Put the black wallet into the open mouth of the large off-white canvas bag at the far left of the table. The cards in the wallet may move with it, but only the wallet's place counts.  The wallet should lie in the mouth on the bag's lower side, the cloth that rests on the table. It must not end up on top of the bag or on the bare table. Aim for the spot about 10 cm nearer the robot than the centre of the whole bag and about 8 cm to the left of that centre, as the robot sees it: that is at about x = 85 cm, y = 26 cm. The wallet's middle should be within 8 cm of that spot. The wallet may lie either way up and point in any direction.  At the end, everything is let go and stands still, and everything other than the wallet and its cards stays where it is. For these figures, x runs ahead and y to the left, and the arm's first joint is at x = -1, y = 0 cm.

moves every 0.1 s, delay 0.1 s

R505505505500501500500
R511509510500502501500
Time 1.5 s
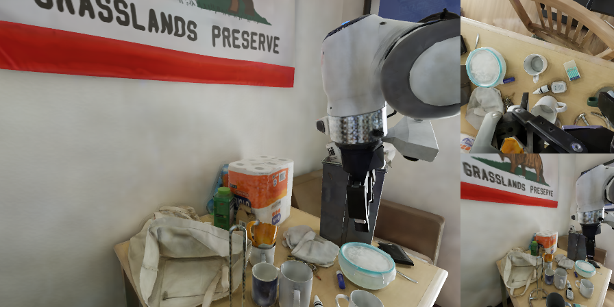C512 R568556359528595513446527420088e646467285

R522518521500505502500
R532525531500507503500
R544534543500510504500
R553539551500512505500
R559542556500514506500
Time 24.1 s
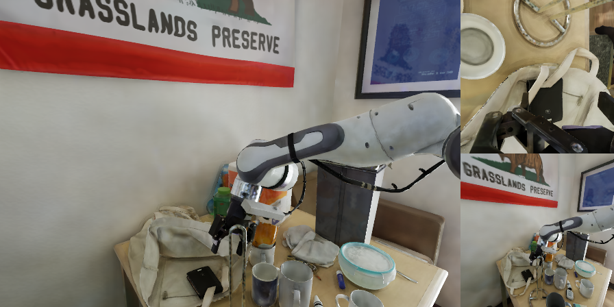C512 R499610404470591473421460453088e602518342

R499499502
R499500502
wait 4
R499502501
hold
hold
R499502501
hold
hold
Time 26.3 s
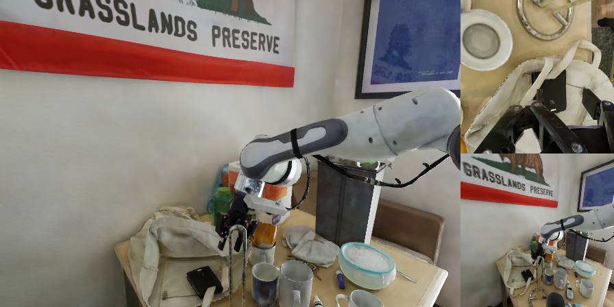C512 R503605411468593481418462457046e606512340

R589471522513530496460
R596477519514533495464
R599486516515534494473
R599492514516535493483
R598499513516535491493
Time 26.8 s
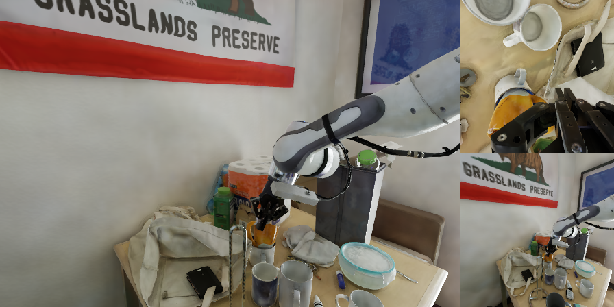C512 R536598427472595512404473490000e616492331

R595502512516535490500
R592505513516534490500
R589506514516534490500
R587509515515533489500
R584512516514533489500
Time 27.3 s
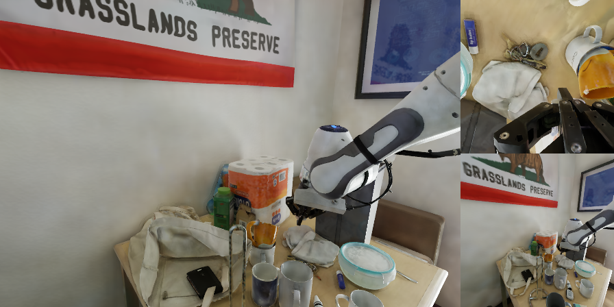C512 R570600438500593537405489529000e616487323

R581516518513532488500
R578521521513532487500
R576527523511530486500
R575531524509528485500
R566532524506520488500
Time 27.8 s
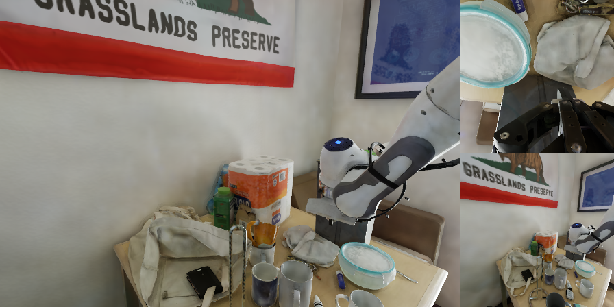C512 R600607446531585542422498563000e609491323

R559532525505513491500
R546531522503507495500
R536530518502503497500
R523524514
R512520509
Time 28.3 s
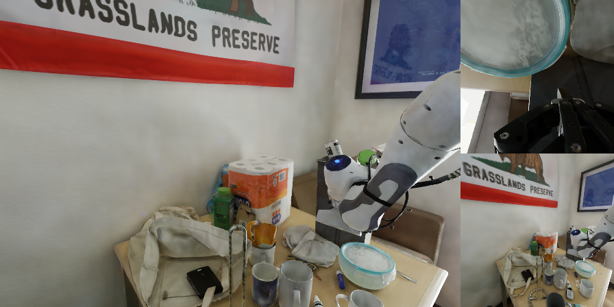C512 R616615452542581541428502570000e604499328

R504515504
R499512501
R498509499500499503500
R498508498500500503500
R498508498500500503500
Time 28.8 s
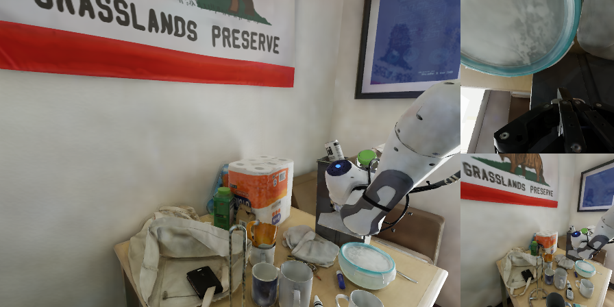C512 R617617454542581541428502569000e604502331

R499508498500500503500
R499507498500500503500
R500505498
R501502498
R500500497
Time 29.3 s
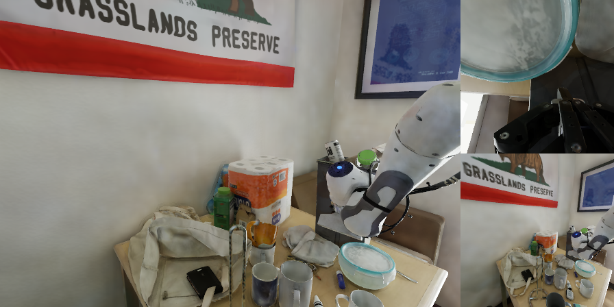C512 R617619454540582541428500570000e605502331

R500499497
R500499496
R501499496
R501499497
R500498497
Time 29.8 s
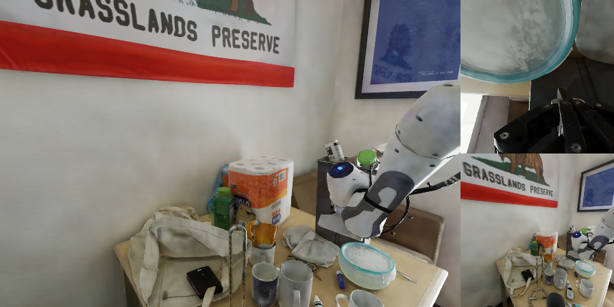C512 R617619454540582541428500569000e605502332

R500498498
R500498498
R500498498
hold
hold
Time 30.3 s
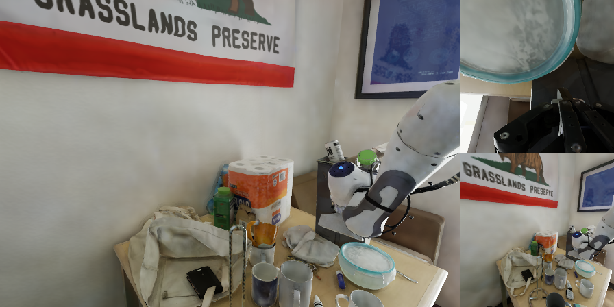C512 R617619453540582541428500569000e605501331

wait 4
R503500504
R506500507
R508500509
R510500511
R510500512
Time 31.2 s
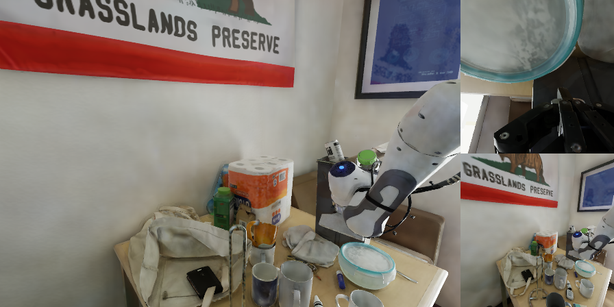C512 R619618453540582541429500570000e606501332

R508500512
R508501512
R508501511
R509502511
R510502510500497499500
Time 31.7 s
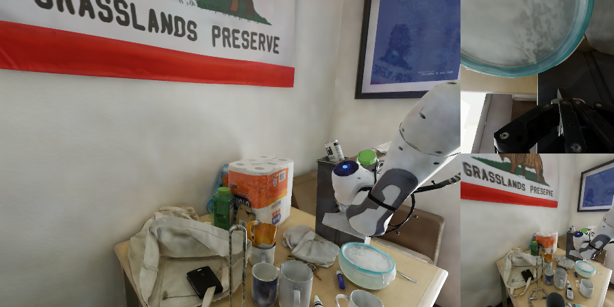C512 R622618455540582541430500571000e607501333

R510503509500497499500
R511503509500497499500
R511503508
R512503508
R513504508
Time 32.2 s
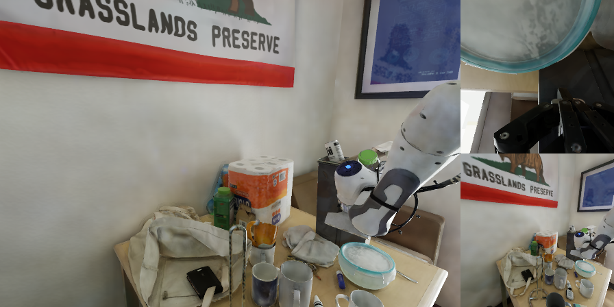C512 R624618455540582541429499571000e608501333

R513503508
R513503507
R511503507
R508503506
R507503506
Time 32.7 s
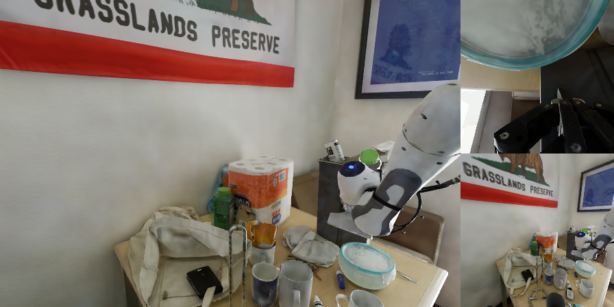C512 R626619456540582541429499571000e608501334

R506502506
R506502506
R505502506
R503503505
R501503504
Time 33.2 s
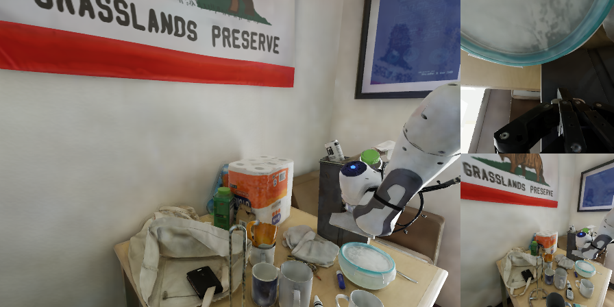C512 R628619456540582541428500569000e609501334

R499502503
R498501503
R497500503
R497500503
R497500502
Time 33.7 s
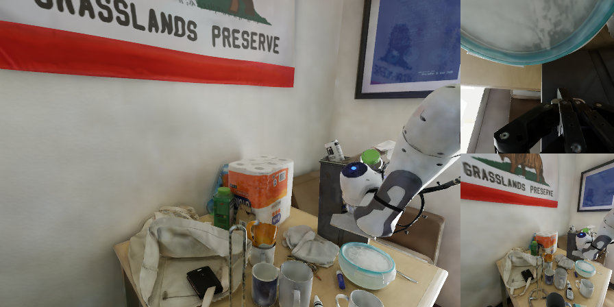C512 R628619457540582542427500569000e609502335

R498499501
hold
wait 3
R497495496
R494490492
R487480485
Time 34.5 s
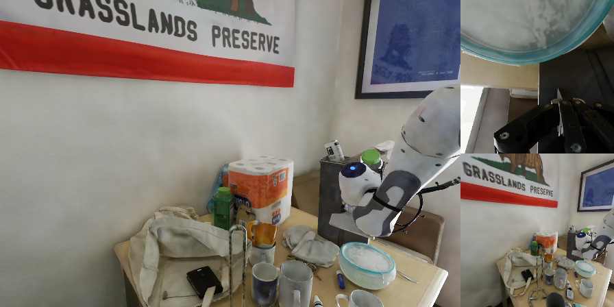C512 R627619458540581542427500568000e608501334

R482471477
R478462467499502500540
R476457459498502500540
R478458454498502501540
R481460453498502501540
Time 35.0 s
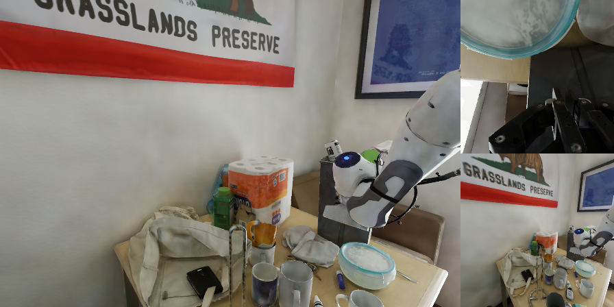C512 R617607454539581543427499568022e608496327

R488468458498502501540
R493476462498502500540
R499486470498502500540
R502492476499502500539
R505497480499502500530
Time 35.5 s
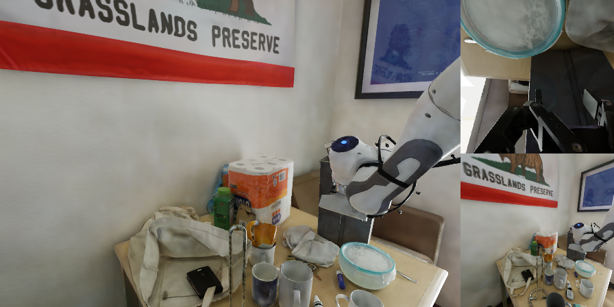C512 R612598446539582543427499568071e610488319

R506499483499502499521
R506500484499502499512
R505499484
R504499485
R503499486
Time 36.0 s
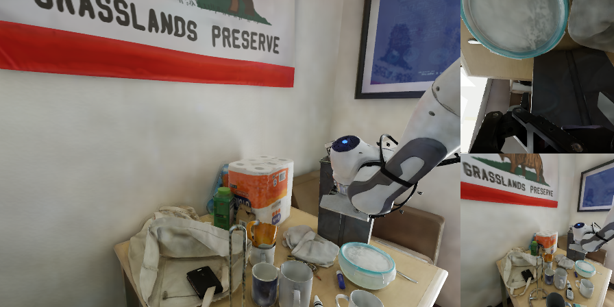C512 R613598444540581542427500569088e611487318

R502499490
R502499495
R501499499
hold
R500500502
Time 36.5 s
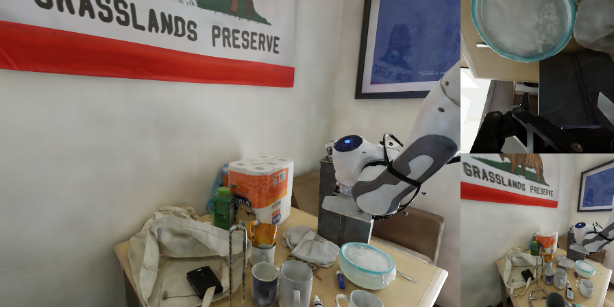C512 R613597442540582541428500569088e612486316

R500501502
R499501502
R500501502
R500501502
R500501502
R500501502
R499501502
R500501502
R500501502
R500501502
R499500502
R499500502
R499500502
R499499502
R499499502
R499499502
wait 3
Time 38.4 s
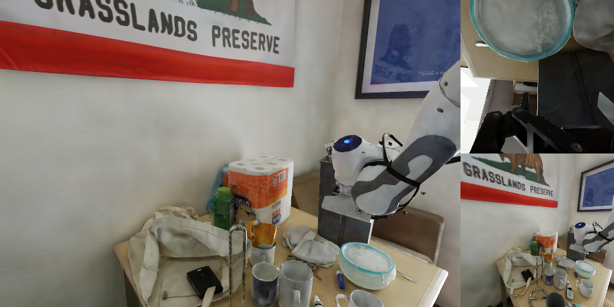C512 R613597442540582542428500569088e611486317

hold
hold
hold
hold
hold
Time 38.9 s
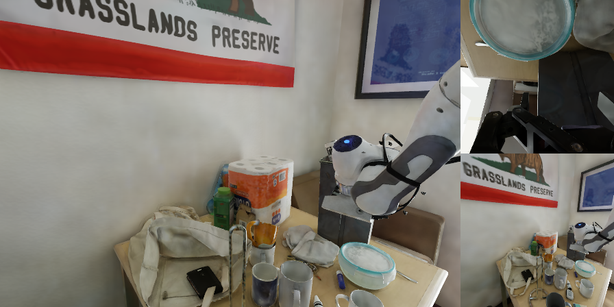C512 R613597442540582542428500569088e611486317

hold
hold
hold
hold
hold
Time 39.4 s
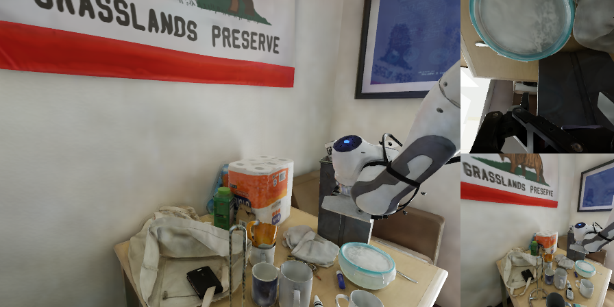C512 R613597442540582542428500569088e611486317

done
